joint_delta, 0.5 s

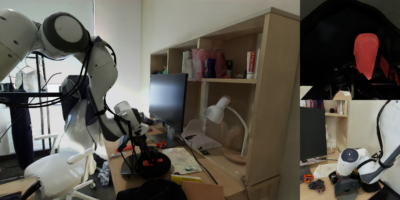R joints 20 38 -10 -114 -63 167 104, 636 117 48, 40 -22 -89, 49 87 1, 46. Camera 225 -489 483, 55 82 -15, 83 -55 2

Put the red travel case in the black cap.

R499494501493501499499499
